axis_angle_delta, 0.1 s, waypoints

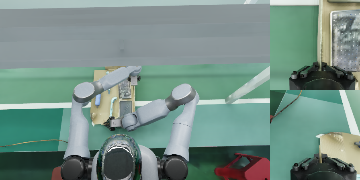R 282 171 26, 13 64 -76, 98 4 20, 6. L 607 -40 17, 15 0 -99, -2 100 0, 8. Camera 19 -48 1285, 38 0 -92, -1 -100 -1

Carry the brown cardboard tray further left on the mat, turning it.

right position: 0.1 0.0 3.0; rotation: -0.37 -0.75 0.54 0.3; gripper: 0.0
left position: 0.1 0.1 3.5; rotation: 0.82 -0.54 0.20 0.2; gripper: 0.0
